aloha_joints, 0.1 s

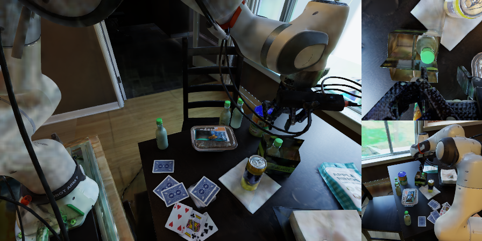R joints -36 31 22 -98 -14 129 -54, 647 -204 222, 3 -1 -100, -72 69 -3, 46. Camera 161 -405 629, 38 66 -65, 85 -52 -3
[-0.630, 0.537, 0.377, -1.707, -0.246, 2.247, -0.951, 0.52]

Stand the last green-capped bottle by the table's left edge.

[-0.620, 0.630, 0.365, -1.622, -0.267, 2.215, -0.981, 0.52]
